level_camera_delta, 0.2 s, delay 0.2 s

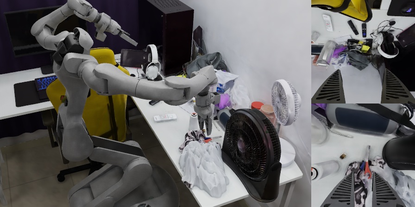R 262 1160 1447, 13 99 2, 50 -5 -86, 52. L -138 833 1871, 71 63 31, -39 0 92, 118. Camera 1252, 0 56 83, 100 0 0

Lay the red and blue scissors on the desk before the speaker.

R530510511497508507499 L500500500500500500499
